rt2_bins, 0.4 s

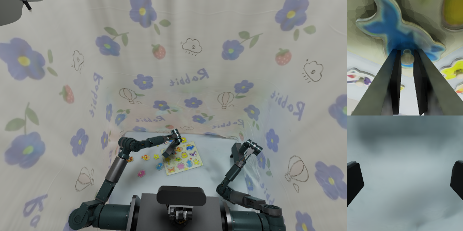R 422 -405 77, -4 5 -100, -100 0 4, 80. L 507 104 33, 17 34 -93, -86 51 4, 10. Camera -71 21 1251, 62 3 -79, 5 -100 0

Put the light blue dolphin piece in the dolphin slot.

0 128 128 128 128 128 128 0 131 131 125 128 128 128 255
